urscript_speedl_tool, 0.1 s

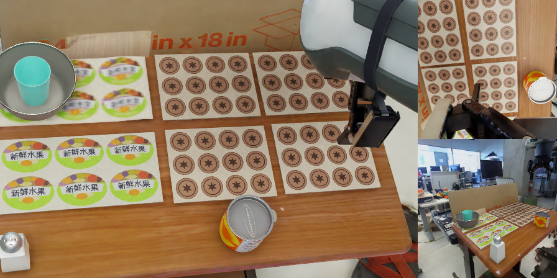R 286 659 386, -1 100 -1, 9 -1 -100, 87. Camera 861, 17 88 44, 98 -19 0

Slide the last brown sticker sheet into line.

halt
